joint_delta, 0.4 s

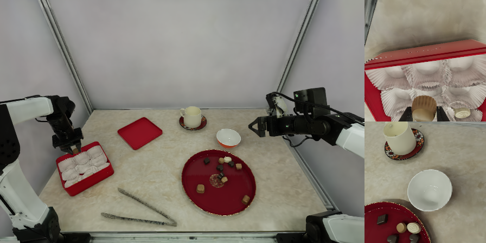R joints 11 63 54 -30 -14 2, 323 -293 237, 69 37 -62, 34 -92 -17, 90. L joints 8 101 76 -63 -2 -22, 323 455 98, 3 4 -100, 51 -86 -2, 23. Camera -166 0 666, 77 0 -64, 0 -100 -1

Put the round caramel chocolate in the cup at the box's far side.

L502507513515498500496
